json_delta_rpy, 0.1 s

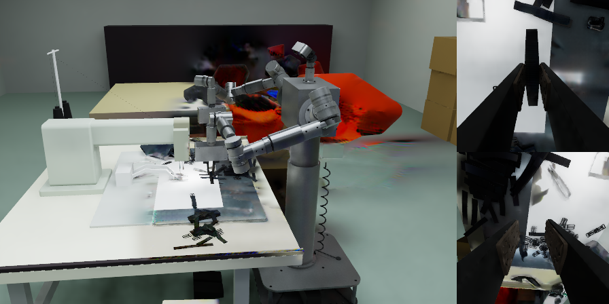R 381 -314 171, -1 0 -100, 99 15 -1, 30. L 410 8 95, 1 -29 -96, -100 -5 0, 16. Camera 504 1777 839, -9 -93 -34, -99 10 0

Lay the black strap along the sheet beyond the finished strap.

{"left": {"position": {"x": 20.5, "y": 9.3, "z": -12.2}, "rotation": {"roll": 2.4, "pitch": -0.1, "yaw": -0.6}, "grip": 0.12}}
